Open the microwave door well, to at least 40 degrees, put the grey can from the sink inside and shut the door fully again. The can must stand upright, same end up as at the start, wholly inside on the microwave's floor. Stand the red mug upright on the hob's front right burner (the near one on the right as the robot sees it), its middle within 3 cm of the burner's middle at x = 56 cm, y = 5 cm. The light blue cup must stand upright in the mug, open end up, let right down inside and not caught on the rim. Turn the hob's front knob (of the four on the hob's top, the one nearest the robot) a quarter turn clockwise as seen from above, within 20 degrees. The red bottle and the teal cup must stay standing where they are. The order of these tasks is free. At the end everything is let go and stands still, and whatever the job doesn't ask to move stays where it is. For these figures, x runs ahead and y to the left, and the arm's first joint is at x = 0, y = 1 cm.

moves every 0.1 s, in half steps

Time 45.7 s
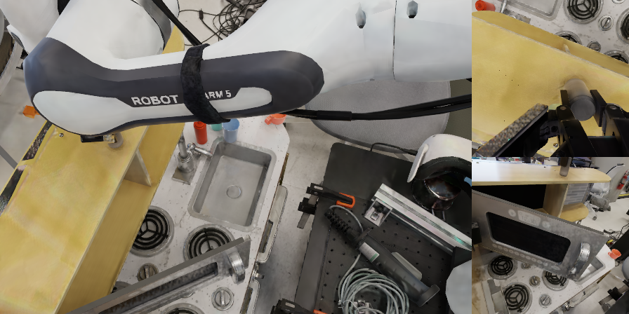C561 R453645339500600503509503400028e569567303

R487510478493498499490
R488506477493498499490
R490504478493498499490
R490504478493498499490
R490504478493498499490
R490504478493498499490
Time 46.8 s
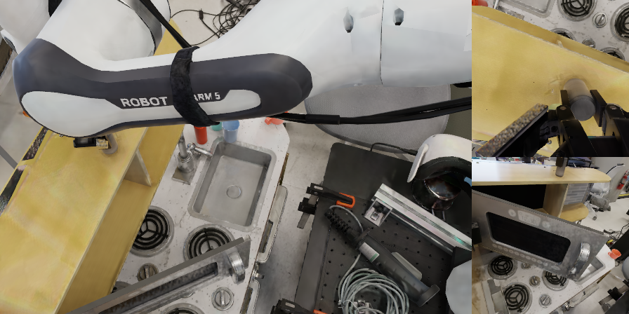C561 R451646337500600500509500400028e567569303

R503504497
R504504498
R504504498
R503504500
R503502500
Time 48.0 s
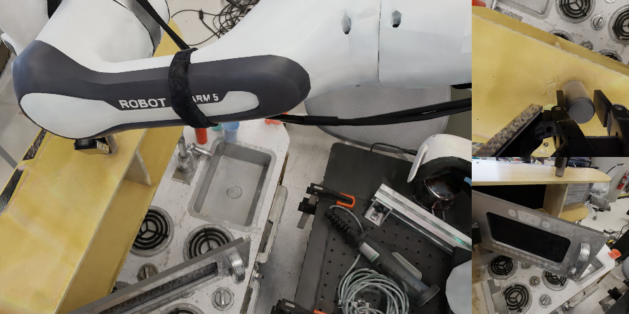C561 R451647336501600499510499401041e567569303

R500498503502500501514
R499490507
R499486507
R498484506
R497486503
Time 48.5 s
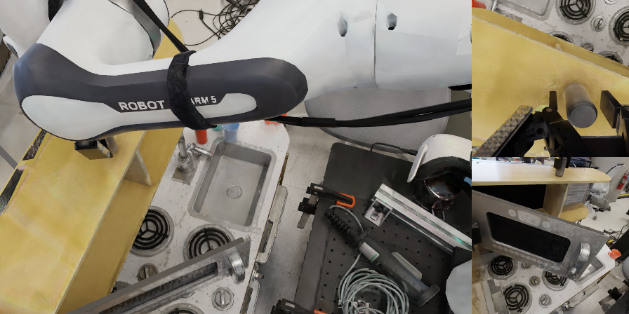C561 R451647336501600500510499400050e566569303

R499488502
R499494502
hold
hold
R497506500499500517500
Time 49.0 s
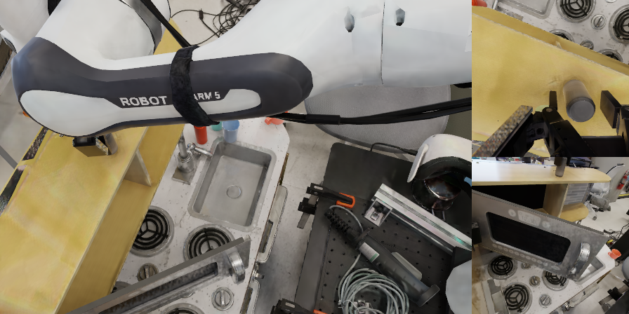C561 R451646337499600500510500401050e568568303

R497506500499500533500
R503506497494500545500
R515504494493500549500
R523500491490500552500
R526500488490500552500
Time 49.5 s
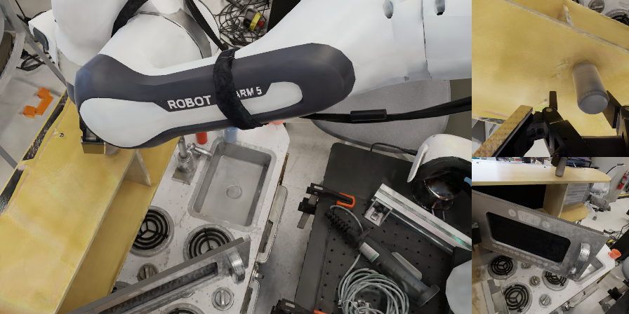C561 R446647338470595498510501400050e577561302

R526500485492500553500
R526502485493500552500
R523502485493500552500
R520502488496498551500
R518500491499498536500
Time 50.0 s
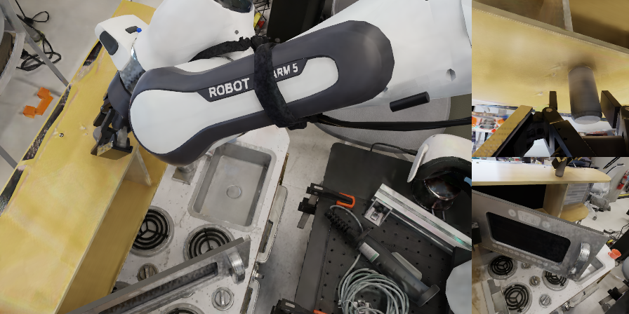C561 R447647337439579494509499400050e586555302

R515498494500498518500
R508492494501498508500
R501488493
R498488490
R498492490
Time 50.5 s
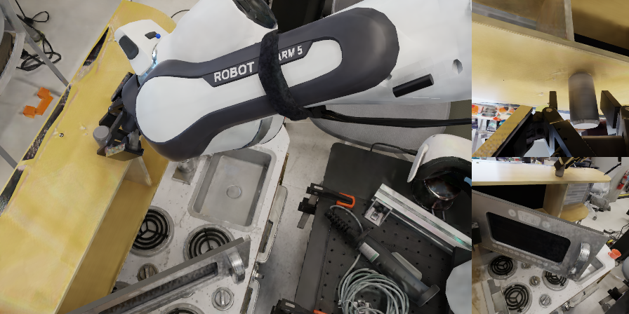C561 R449647337435576494509501400050e587555302

R498494493
R500496497
hold
hold
hold
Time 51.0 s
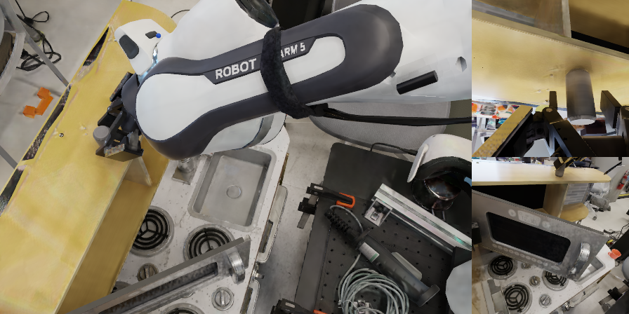C561 R449647337434575494510500400050e588554303

hold
hold
R498500499498500499460
R498500499498500499460
R498500499498500499460
R498500499498500499464
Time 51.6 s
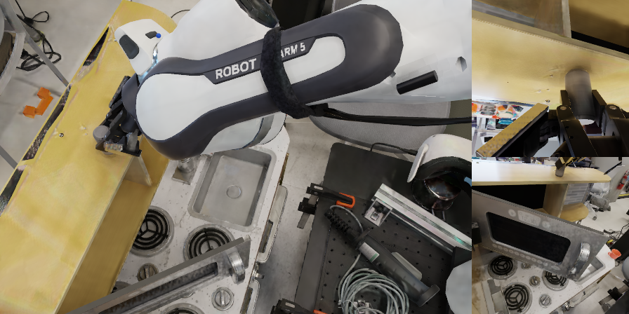C561 R449647337434575494510500400028e588554303

R498502499498500499473
R498502499498500499473
R498502499498500499473
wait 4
R516488493
R533474489
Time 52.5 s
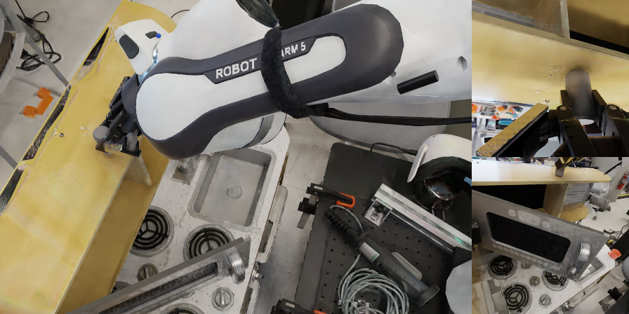C561 R449646336435575493510499400027e589554302

R562476479
R587480474
R601490470
R602510463
R597530459
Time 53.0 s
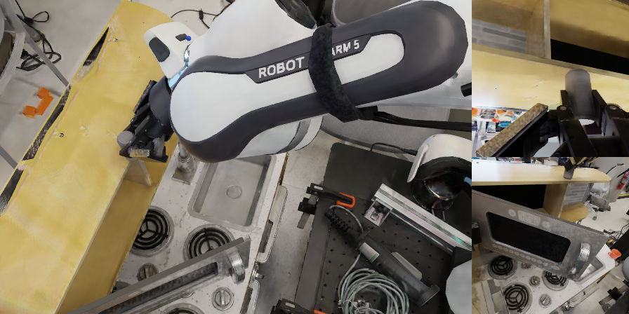C561 R461645332435576492509498400027e597550298

R568556460
R540576468507498501490
R517576480509500502490
R500586487509502502490
R488594493510502501490
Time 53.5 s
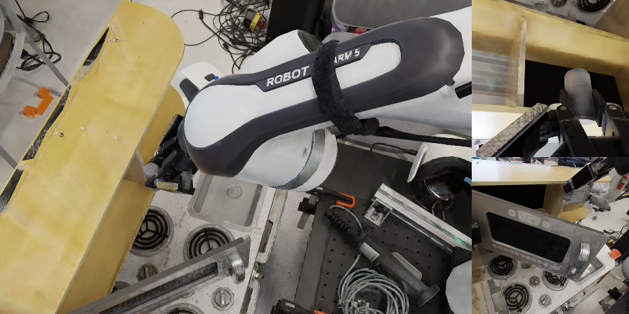C561 R468657324435576490511496401027e597550297

R480598496510502501490
R469598497510502501490
R460600498510502501490
R457596498510502501490
R443592496510502501490
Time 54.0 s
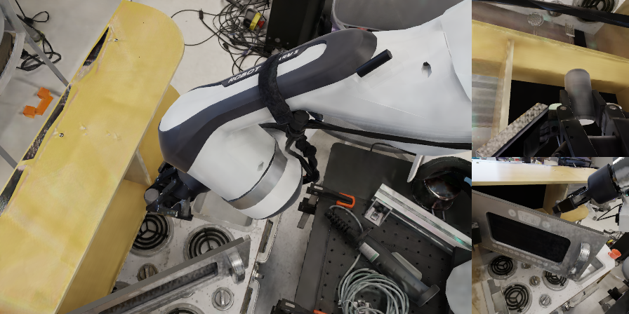C561 R465673320434575489511496401027e585556300

R431586495510504498490
R432576497510504498490
R426566498511504496490
R429556500511504496490
R433548501511504496490
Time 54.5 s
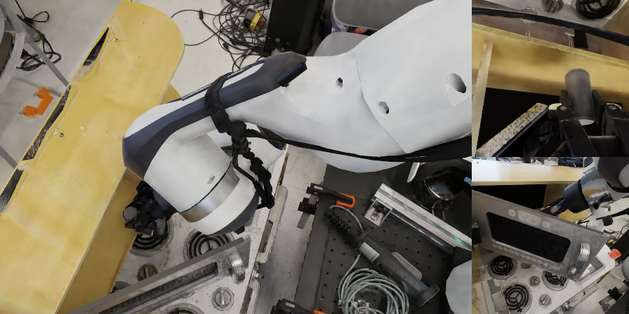C561 R453683316434574489512496401028e572564303

R442542504508504496490
R461534509508504496490
R468530513510506495490
R474528512510506495490
R475526508510504495490
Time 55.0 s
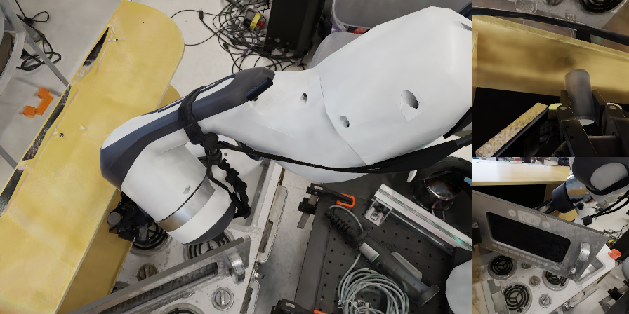C561 R446686315433574490511497401028e566569303

R476528506510504495490
R481528507508504494490
R482528509507504495490
R482526509507506495490
R485524508507506495490
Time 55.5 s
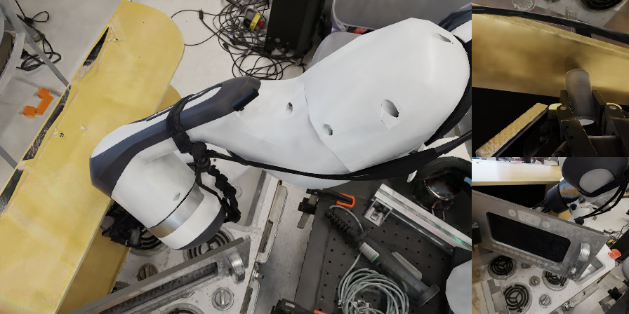C561 R443688314433574490512497401028e564572303

R489522509507506495490
R495520509507506495490
R498518512507504495490
R501516511508506494490
R501516511508506494490
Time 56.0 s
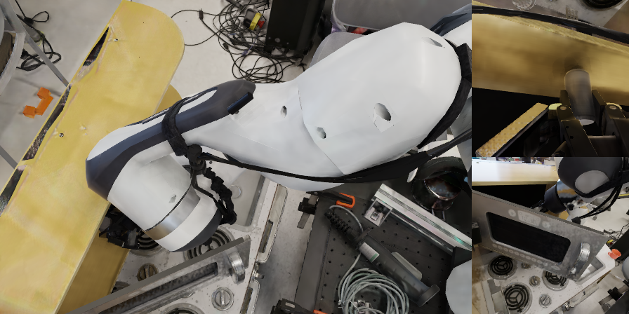C561 R442689315433574491512498401028e563573303

R501516511507506495490
R500514506505504497490
R499512504
R499506504
R500502506
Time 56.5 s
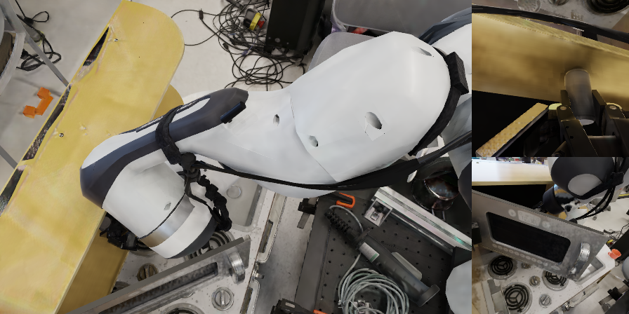C561 R441691315435575494510500400028e561575302

R502502504
R503502503
R504502501
R504502501
R503502500
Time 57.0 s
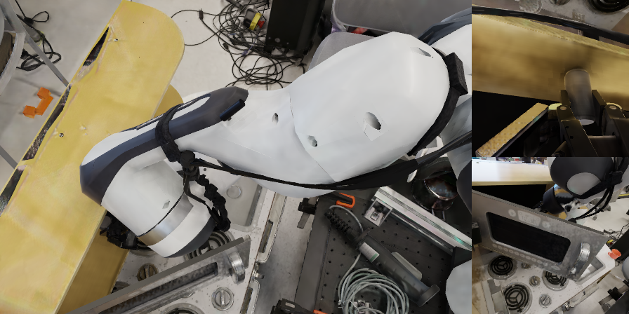C561 R441691316434575494509500400028e561575302

R503502500
R503502500
R503502500
R503502500
R504502498498498499523
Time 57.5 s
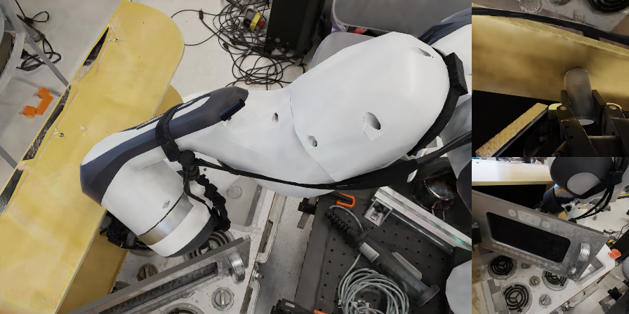C561 R441691316434575494509501400028e561575302

R504502498498498499523
R504502498498498499523
R501498498498498499515
R498492499499500502505
R497490495
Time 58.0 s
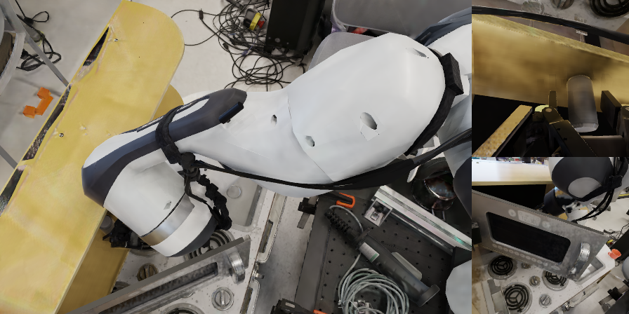C561 R442692316435576494510501400051e561575303

R498490493
R498490493
R498490493
R498490496
R498490499
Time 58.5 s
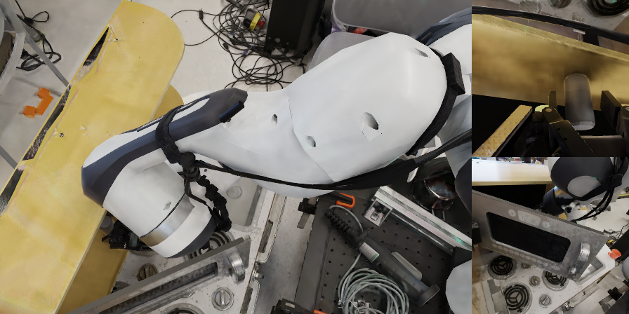C561 R442692316435576494509500400051e561575302

R498494499
R529490503
R559486508
R569484511
R584470518
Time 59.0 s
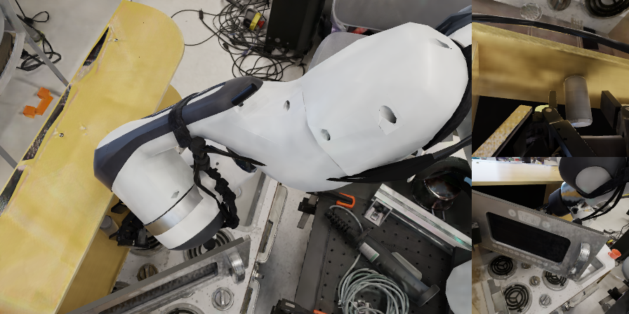C561 R447690317434575494508499400051e564571302

R588460522
R583460520
R587456521503496497500
R587458521502498494500
R584462521501498493500
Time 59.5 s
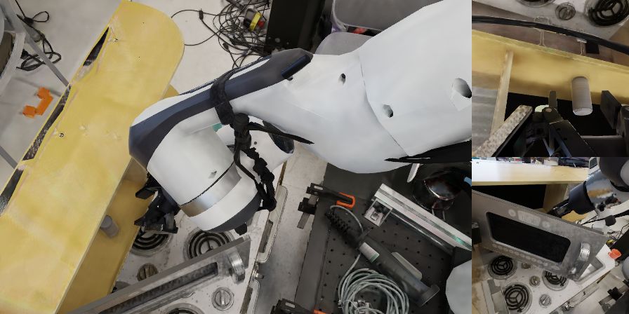C561 R459682322435576496507501400051e574562301

R565472510500498494500
R556478505499500492500
R548484502499502489500
R546488502499502489500
R541488504501504490500
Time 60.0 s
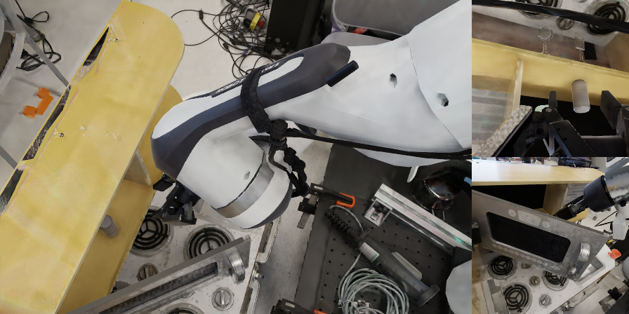C561 R468678323438578495506499400051e582557300

R539488507502504491500
R533488510502504491500
R531490510503506490500
R528490510505506491500
R529490509505506491500
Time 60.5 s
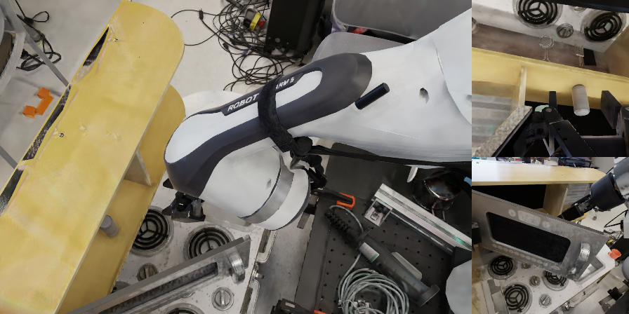C561 R472677324441581496504498400051e586555299

R522492508505504494500
R516494506504502495500
R510494506
R506496508
R505498507
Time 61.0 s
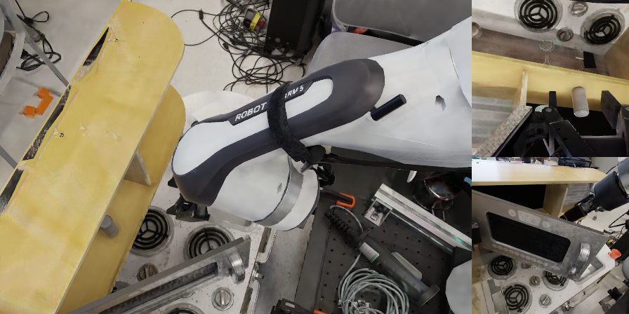C561 R474676324442582496504498400051e588554298

R504498508
R504498508
R503498505
R502498504
hold
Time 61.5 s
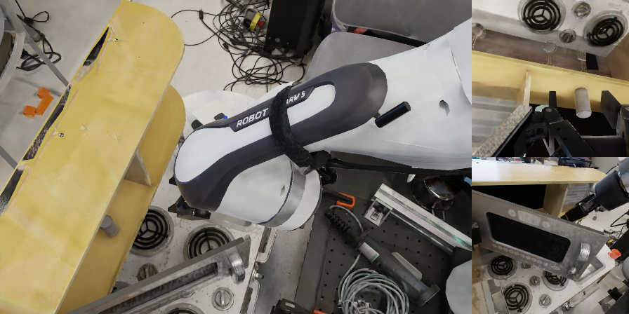C561 R474676325443582498503500400051e588554298

hold
hold
hold
R527492505500510494460
R556484511499518489460
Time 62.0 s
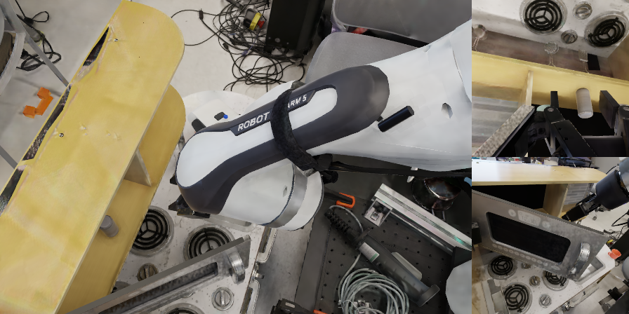C561 R475676326444583499501500400042e589553298

R576476515499524486460
R570476507498520487463
R555480500498514493474
R555482500496514492484
R548486502496512492494
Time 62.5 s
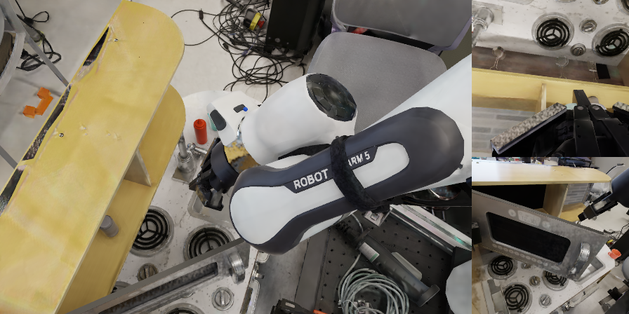C561 R485672328450586505490501400000e598549295

R557486504496516489500
R555488500495516490500
R571484502495520488500
R586478491493522484500
R599474484494524482500
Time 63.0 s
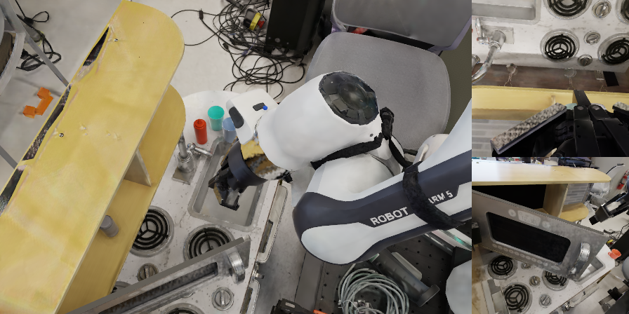C561 R495670328456589509480500402000e608547294

R592472481496522483500
R585472462498516487500
R578474445498510490500
R570478439498504493500
R566480430
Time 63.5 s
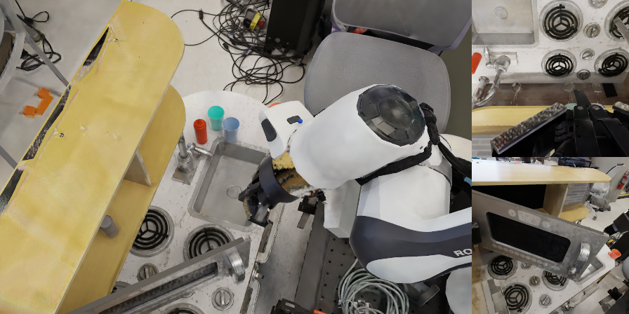C561 R507666319461592511473500404000e624546287

R562480424
R558480416
R544482432
R534482429498506496500
R523484423498510496500
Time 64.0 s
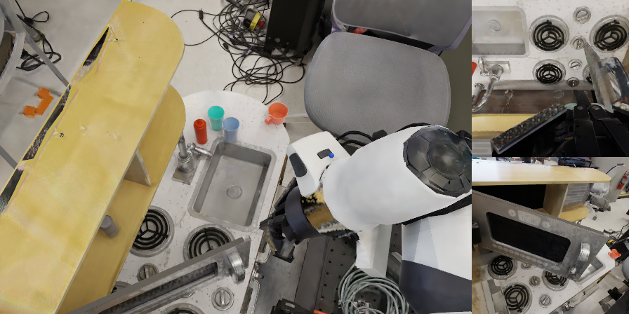C561 R515664306462592512472501404000e636547280

R516486422497512495500
R490488421495520493500
R467490425492528491500
R449490431493532489500
R440490481493524489500
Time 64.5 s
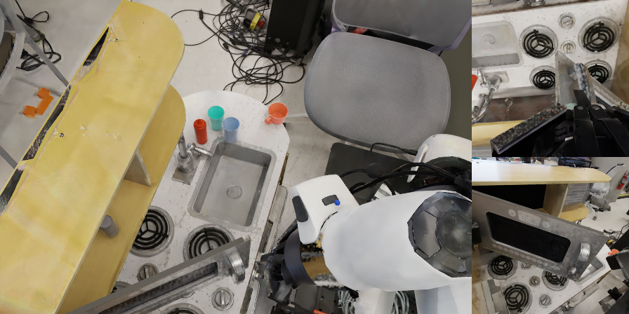C561 R514663292465592516460501409000e638549274

R439496529495514490500
R442500566494508492500
R440504583494504492500
R435504584494500492500
R430502583494496495500
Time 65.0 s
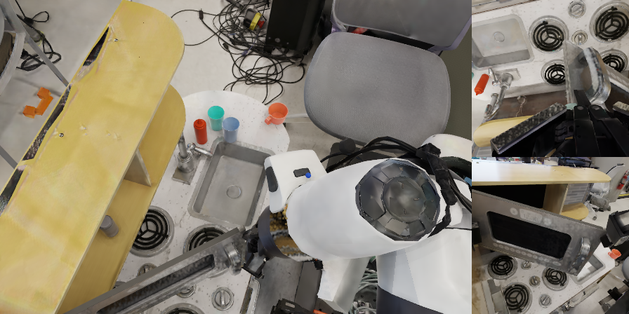C561 R507662303468593518453502412000e628547276

R422502580494494495500
R416502581494494498500
R411502577494494498500
R406504575496494499500
R401504574496494499500
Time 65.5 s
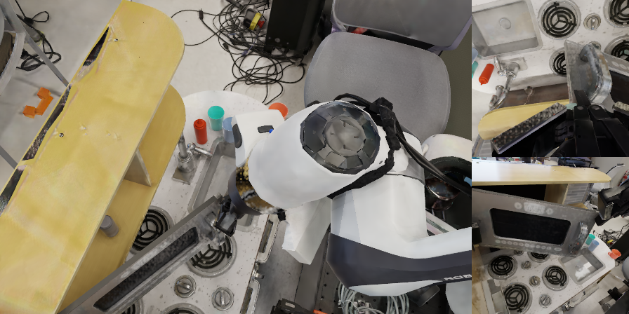C561 R498662317470593518453502412000e617546284

R400506572496494499500
R394506570496496499500
R392506569494496498500
R392508566494498498500
R394510560494498498500
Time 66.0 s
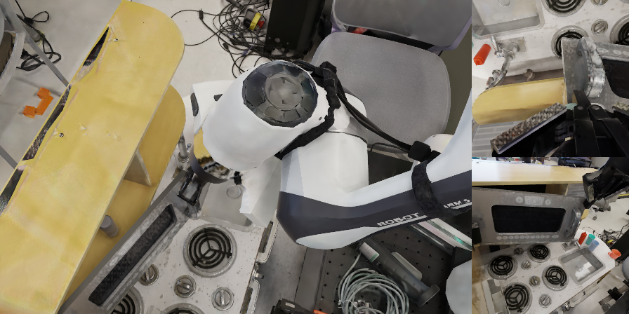C561 R483661328468593518455501411000e604548295

R402510554495500496500
R412510546494500495500
R424510538495502493500
R435510534497502495500
R444510529497502495500
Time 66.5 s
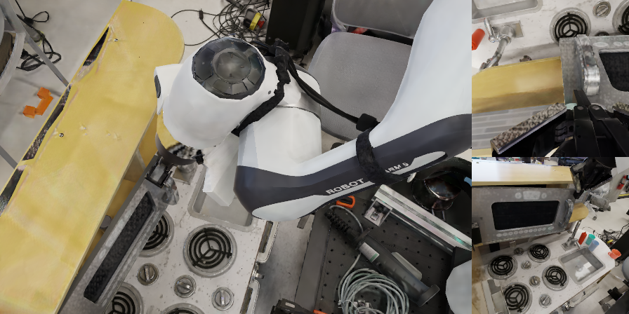C561 R471661334467593516456500410000e596551303

R454510524497500495500
R459510521497500495500
R463510519498500493500
R465510517498500493500
R465510517498500493500
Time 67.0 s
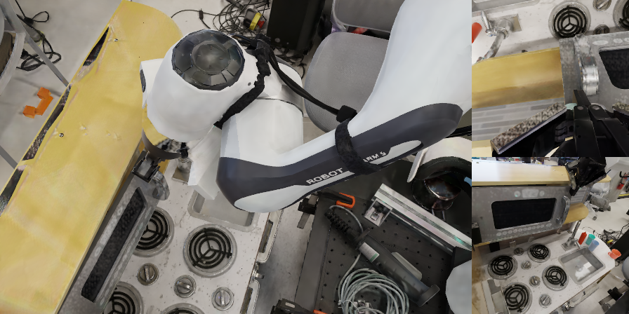C561 R466662336467593516456500410000e592553306

R469510515
R474510515
R481510513
R484510513
R487510512
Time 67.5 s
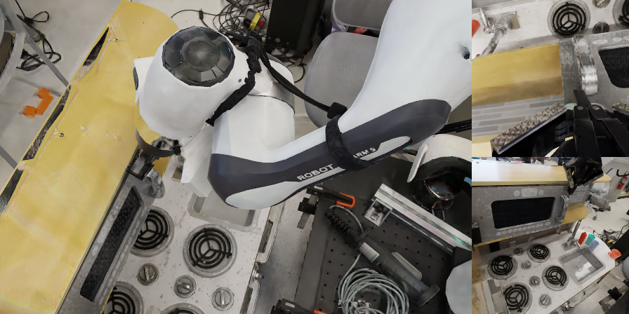C561 R464662336468593516456500410000e590554307

R488510511
R488508508
R489506507
R495504503
R493500502
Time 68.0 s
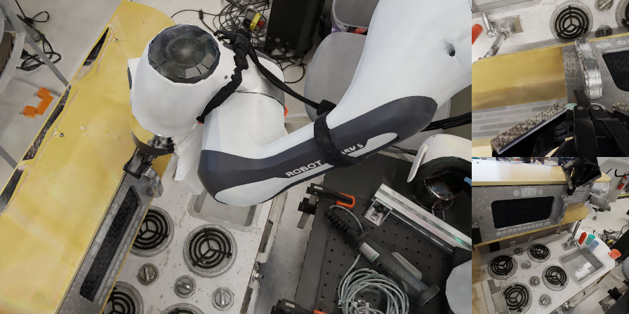C561 R464663337471594515455501411000e588555308

R493498502
R493496502
R493496502
R493496502
R493496502
R493496502
R493496502
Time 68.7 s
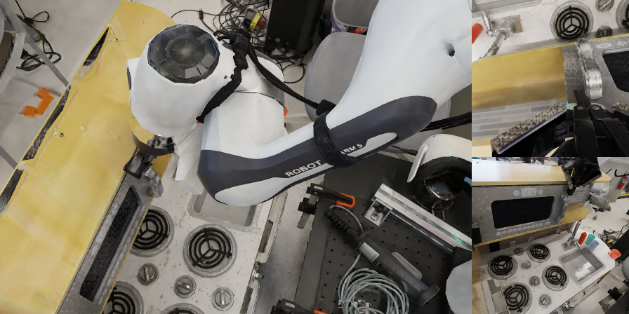C561 R464663338471594515456501410000e589555308

R493496502
R522496492502488501500
R551494483503476500500
R567494476501472498500
R591500467503466497540
R609506458505460494540
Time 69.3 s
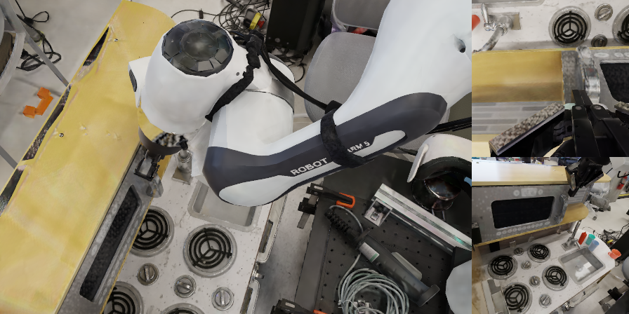C561 R467663336470595512471502404008e591554307

R611524455506454492540
R608538455506450492540
R594556456508450491535
R582570462508450491525
R568576463508450491516
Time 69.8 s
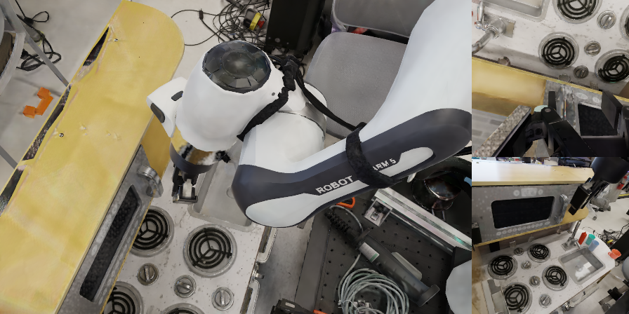C561 R478671329473596506504508400055e595552304

R558580465506450492506
R550582466504450493500
R547584466504450493500
R544584466504448493500
R541582467506448492500
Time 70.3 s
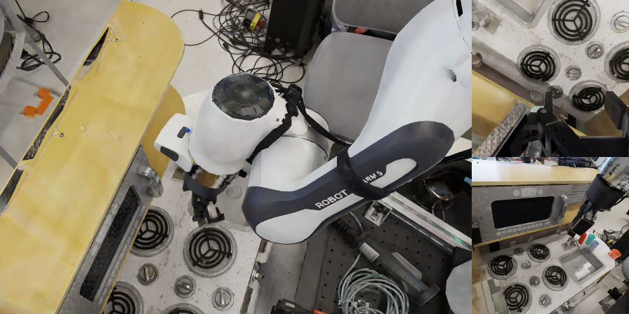C561 R483685324477597501536509407058e591554308

R541584467506448492500
R541586464506448492500
R541586461505448494500
R541586461505446494500
R538584461505446494500
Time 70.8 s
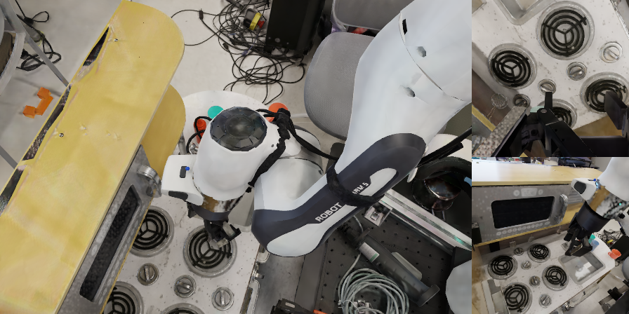C561 R487700318483598498566510425058e584560315

R536582460506448492500
R530580458506448492500
R526576457506448492500
R520574454505446494500
R519574456505446494500
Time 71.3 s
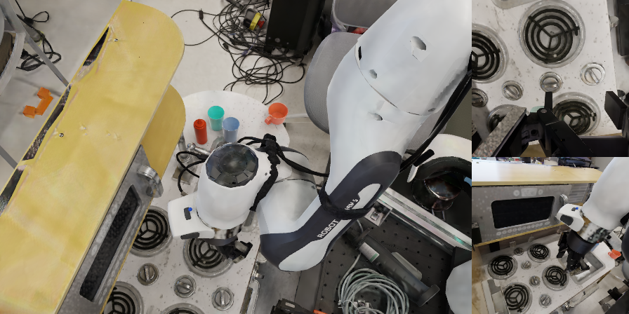C561 R491715311490599497587508452058e575567319

R517574455504448493500
R519574453504448493500
R518576450504448493500
R518578450506446492500
R518580447506448492500
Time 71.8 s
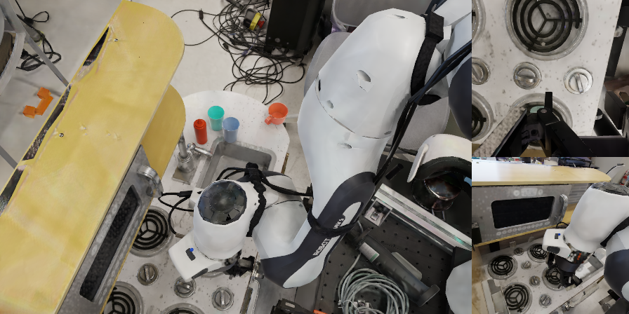C561 R493729303495600498599504484058e566576320

R518584447505448491500
R514558462504462493500
R513560472502472494500
R511558483504478495500
R513554488504482495500
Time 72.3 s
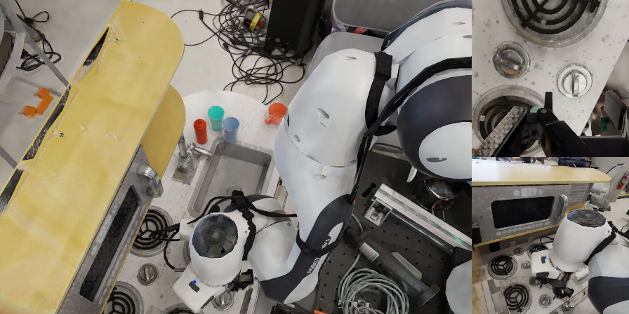C561 R494742298499600500600501506058e558586318

R513552488503488497500
R510544488
R508536491
R506528490
R506520490
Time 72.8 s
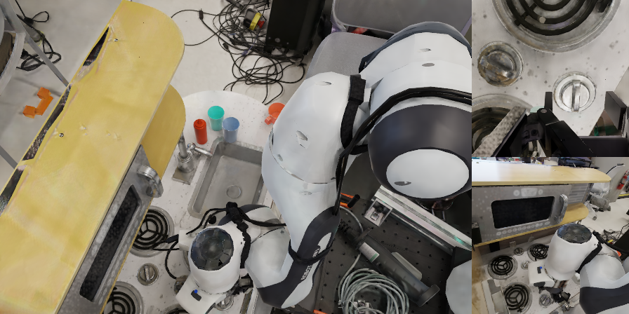C561 R495752298502600502599498511058e553593317

R505514488
R506512487496504505500
R506510487496504505500
R507510485497504503500
R507506485497504503500
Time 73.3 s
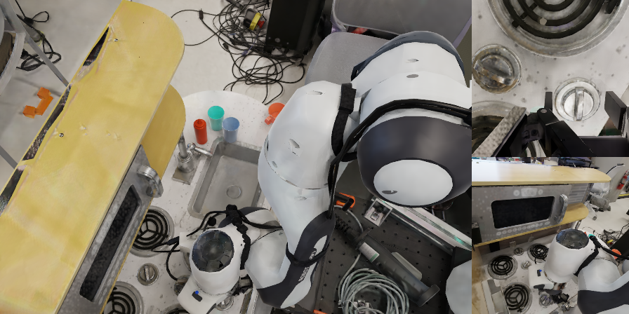C561 R495756298501600502599499512058e552596317

R507500485497504503500
R507494485497506503500
R507490485496506502500
R507488485495506503500
R509488484496506502500
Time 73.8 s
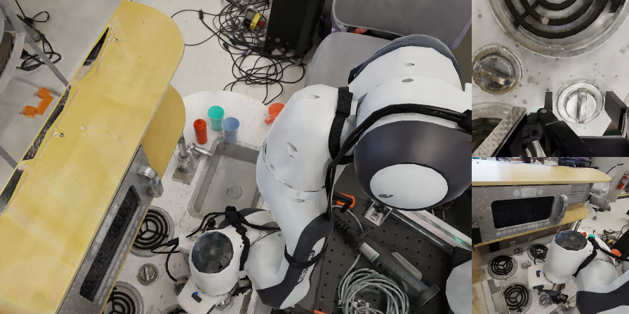C561 R494756298501600501599499512058e551597316

R510490485496504502500
R513490488
R513490490
R510490495
R506488500
